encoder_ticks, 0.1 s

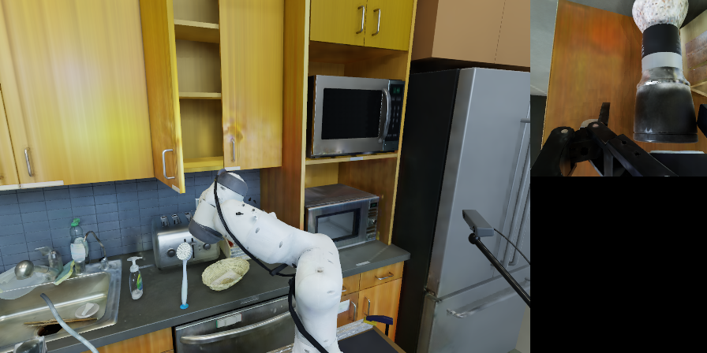R joints -127 -63 112 -124 -10 172 92, 623 -244 274, 27 -79 -54, 95 32 0, 81. Camera -545 410 899, 88 -42 -23, -43 -90 0
608,1335,3327,637,1935,4005,3090,81

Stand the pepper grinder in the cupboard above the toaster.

571,1317,3345,675,1938,4008,3091,80
